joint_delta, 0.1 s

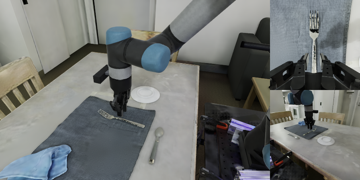R joints -199 -72 122 -140 -90 -14, 500 -27 60, 0 0 -100, -8 -100 0, 27. Camera 298 462 507, 24 -79 -56, -96 -29 0

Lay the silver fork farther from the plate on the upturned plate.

R499504502496503499501
